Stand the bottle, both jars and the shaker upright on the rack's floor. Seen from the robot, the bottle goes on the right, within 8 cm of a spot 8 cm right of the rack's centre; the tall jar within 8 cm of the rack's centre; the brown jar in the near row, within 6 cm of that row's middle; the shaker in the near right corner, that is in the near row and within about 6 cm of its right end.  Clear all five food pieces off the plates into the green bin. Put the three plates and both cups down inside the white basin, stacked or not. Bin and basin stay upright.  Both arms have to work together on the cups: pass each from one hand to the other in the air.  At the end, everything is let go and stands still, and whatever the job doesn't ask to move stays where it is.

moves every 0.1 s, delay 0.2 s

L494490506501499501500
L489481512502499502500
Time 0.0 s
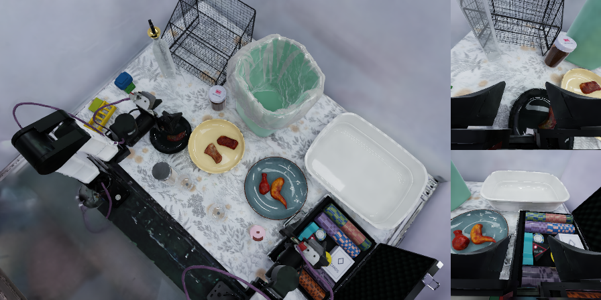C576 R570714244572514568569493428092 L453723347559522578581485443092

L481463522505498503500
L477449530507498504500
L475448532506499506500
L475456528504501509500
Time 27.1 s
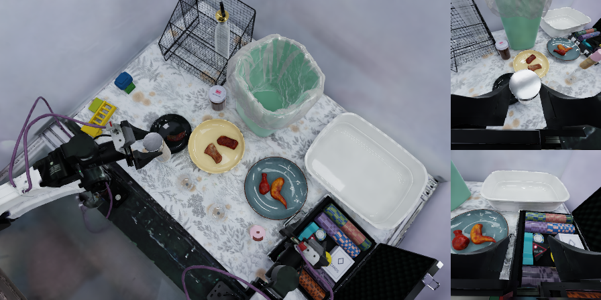C576 R570715244572514568569493428092 L452692306589526536538497408057

L505463524505500496490
L508460526507499495490
L508455534508497494490
L507458532508496494490
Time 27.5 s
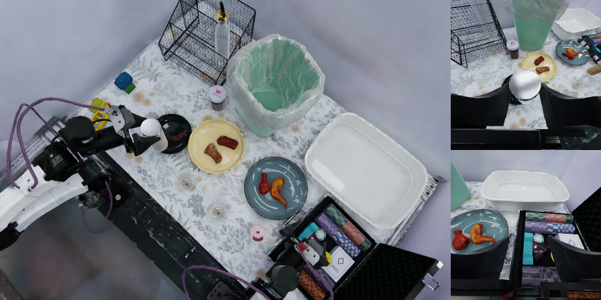C576 R570715244572514568569493428092 L451689315586530541545496411057

L508457533509495494490
L510456534509495495490
L511452541509493495490
L509454537510493495490
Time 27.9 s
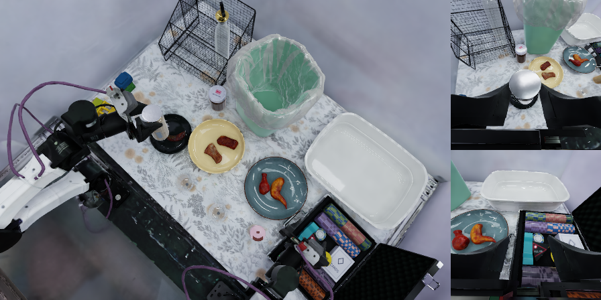C576 R570715244572514568569493428092 L452685325582531547551495414057

L508457539509491495490
L508459539509490496490
L509453546509488495490
L507456541509489495490
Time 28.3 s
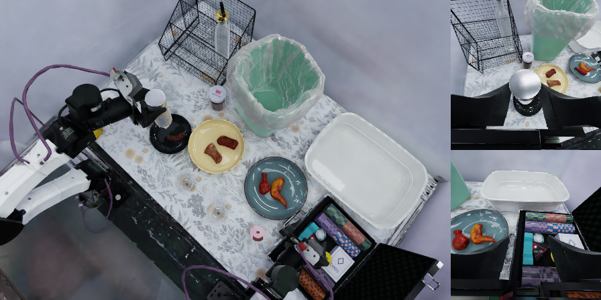C576 R570715244572514568569493428092 L455680336578532554558496418057

L506457542508489495490
L505458542508489495490
L508456548507489495490
L506459540507490494490
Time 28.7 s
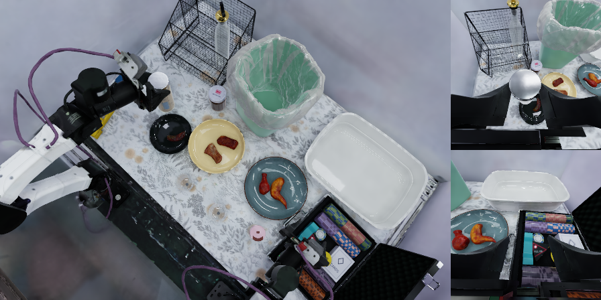C576 R570715244572514568569493428092 L457675347572531562565499424057

L506460541507491494490
L506459541507491494490
L507457548507491495490
L506460541507492495490
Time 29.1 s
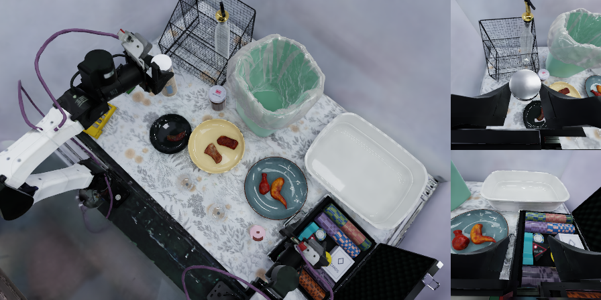C576 R570715244572514568569493428092 L460670358567531567571499429057

L505461540507493495490
L505462541506493495490
L507460547506493495490
L505466538506494496490
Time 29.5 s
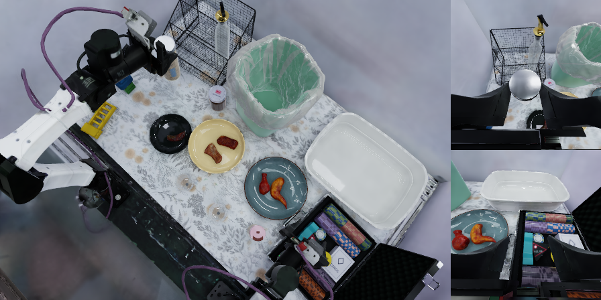C576 R570715244572514568569493428092 L462665370563529572575499434057

L507471537505494497490
L509474537504495497490
L513471544504495497490
L516475546504496497490
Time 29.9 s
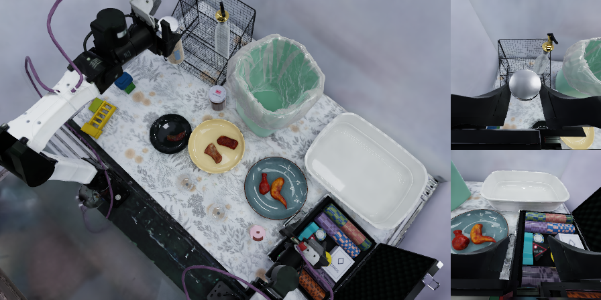C576 R570715244572514568569493428092 L465661382560527575578500438057

L516481542503496498490
L515483537503497498490
L510484525502498498490
L508483520502498497490
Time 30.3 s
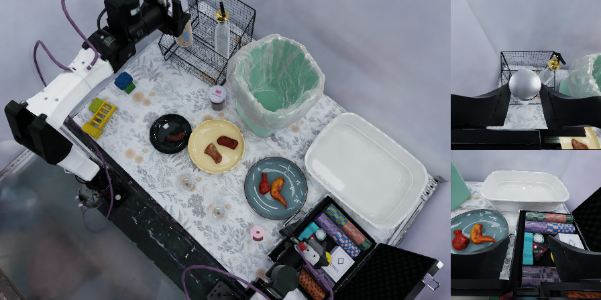C576 R570715244572514568569493428092 L472659395558526577580500440057

L507482517503498497490
L508481517504499497490
L508483516503499498490
L507484514503499498490
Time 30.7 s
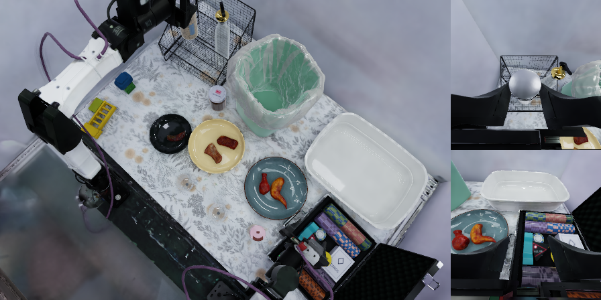C576 R570715244572514568569493428092 L475660401557526578580500441057

L505483512503499498490
L505483510503499498490
L505483509503499498490
L505483509503499497490
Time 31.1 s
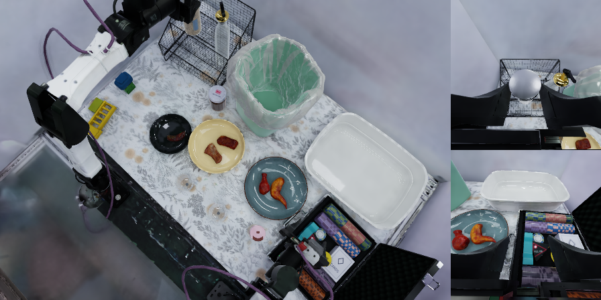C576 R570715244572514568569493428092 L477660404557527578581500441057

L504484507503499498490
L502484505503500498490
L502483503503500498490
L501481502504500497490
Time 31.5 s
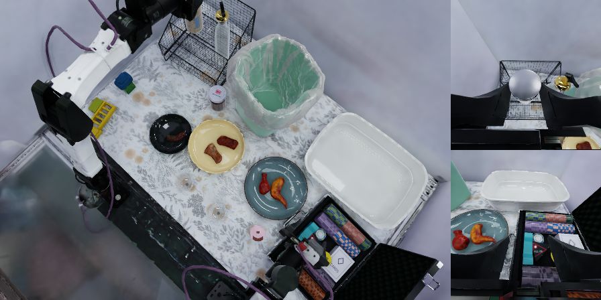C576 R570715244572514568569493428092 L478661406557527578581500441057

L501481502504500497490
L501481502504499497490
L501482502503499498490
L501486502503499498490
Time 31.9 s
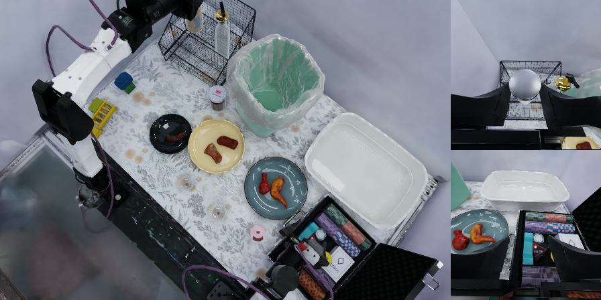C576 R570715244572514568569493428092 L478659407557526578581500441057

L500494501
L500503500
L500505500
L500505500
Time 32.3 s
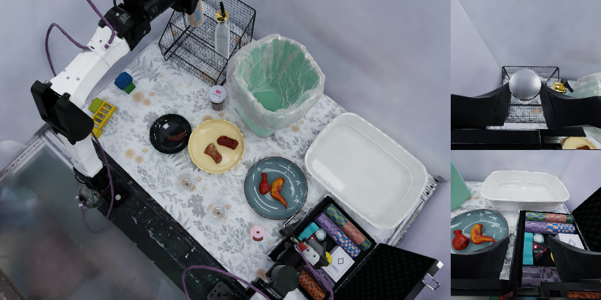C576 R570715244572514568569493428092 L478655407557523579581500442057

L500505500
L500505500
L500505500
L500504500
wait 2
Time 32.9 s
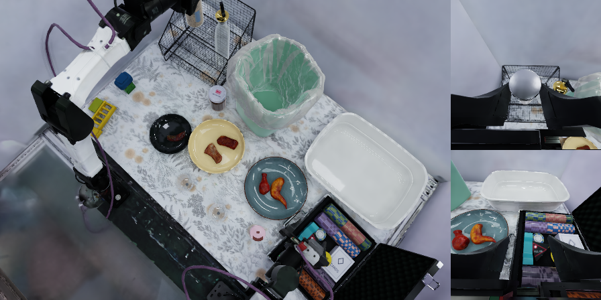C576 R570715244572514568569493428092 L478656407556524579581500442057

L500498500
L500498500
hold
L500498500
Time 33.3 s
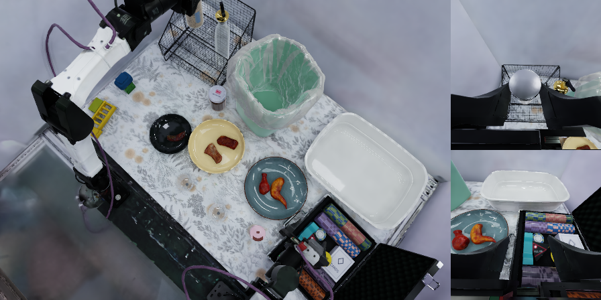C576 R570715244572514568569493428092 L478657407556524579581500442057

L500498500
L500498500
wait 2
L500504499
L500509498
L500517498
L499519498
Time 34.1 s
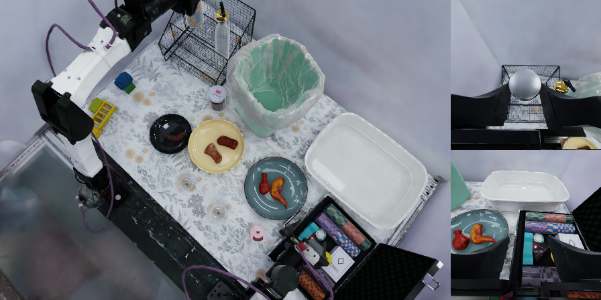C576 R570715244572514568569493428092 L478658408556524579581500442057

L500510500
L501500502503500498490
L503493504504500497490
L504496506504500498490
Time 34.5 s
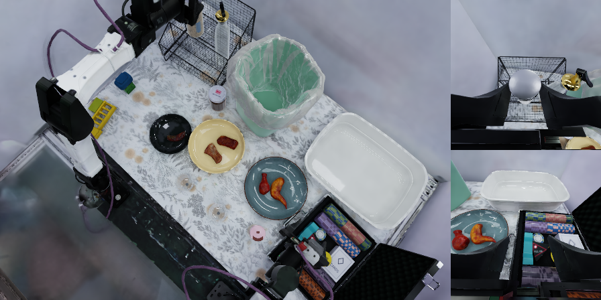C576 R570715244572514568569493428092 L478667408556527578581500442057

L504510506
L504523506
L503540505
L503550505
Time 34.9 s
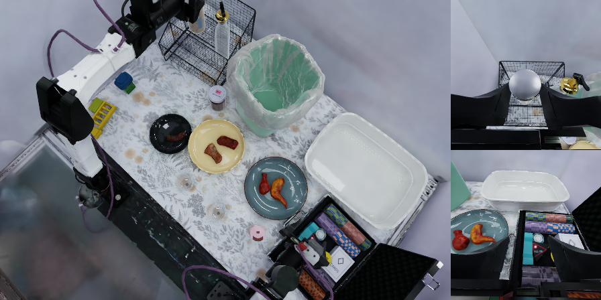C576 R570715244572514568569493428092 L479666409557522579581500442057

L502537504
L503533504
L502527503
L502521502503500498490
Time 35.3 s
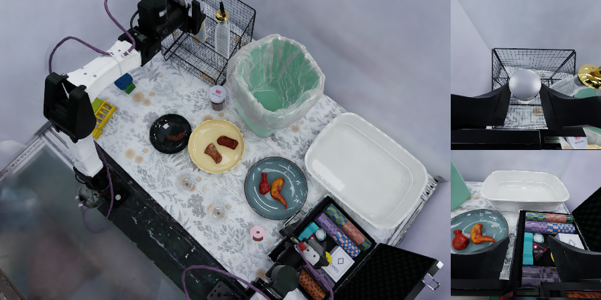C576 R570715244572514568569493428092 L479681409556526579582500442057

L502525502
L503523503
L502520502
L502518502
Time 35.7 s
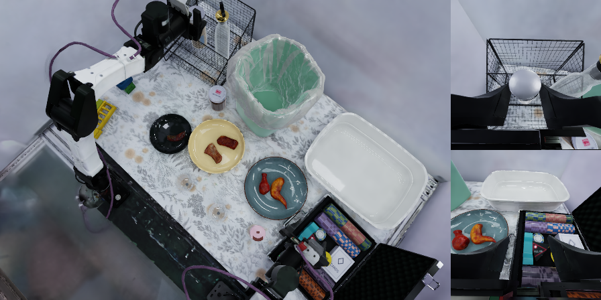C576 R570715244572514568569493428092 L479688409556524579582500442057

L502516501
L502511501
L502510501
L502511501
